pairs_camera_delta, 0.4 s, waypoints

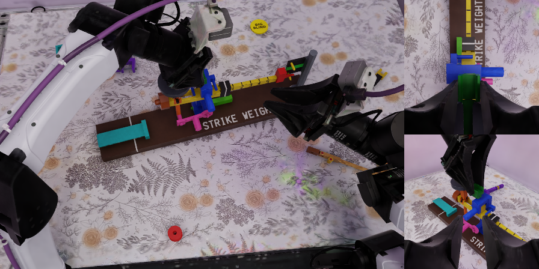R 124 -62 632, -85 -52 6, 50 -79 36, 26. L -7 -117 720, 71 11 70, 27 87 -41, 24. Camera 813, -1 -42 -91

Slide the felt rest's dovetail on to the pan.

R: position x=+0 y=+0 z=+0 grip=+1 | L: position x=-11 y=-2 z=-9 rotation rx=+1.1 ry=+0.6 rz=-0.9 grip=-24
